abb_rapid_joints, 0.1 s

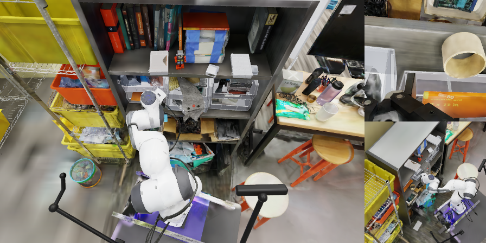R joints 17 -32 19 -148 10 147 6, 405 284 247, 43 20 -88, -39 92 2, 89. Camera -240 -116 1232, 52 17 -84, 32 -95 0
MoveAbsJ [17.1,-32.2,18.8,-148.2,9.9,146.6,6.3], vmax, fine, tool0;
g_MoveTo 88.6;

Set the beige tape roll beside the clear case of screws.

MoveAbsJ [16.8,-30.2,20.0,-146.7,9.1,147.7,7.1], vmax, fine, tool0;
